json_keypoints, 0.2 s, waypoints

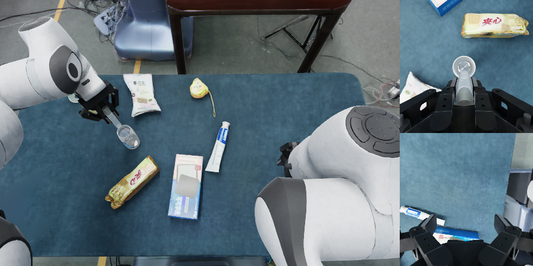R 333 -244 309, 2 1 -100, -100 -2 -2, 85. L 586 237 191, -19 -17 -97, -70 71 1, 20. Camera 223 -50 887, 39 0 -92, -3 -100 -2
{"right": {"points": [330.7, -244.9, 429.2, 385.7, -242.9, 310.4, 280.8, -245.0, 308.2]}, "left": {"points": [608.4, 258.0, 307.4, 571.7, 251.3, 191.6, 599.6, 223.0, 191.2]}}

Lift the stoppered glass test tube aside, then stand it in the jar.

{"left": {"points": [607.7, 258.1, 291.7, 578.3, 243.4, 175.8, 592.6, 228.9, 175.8]}}
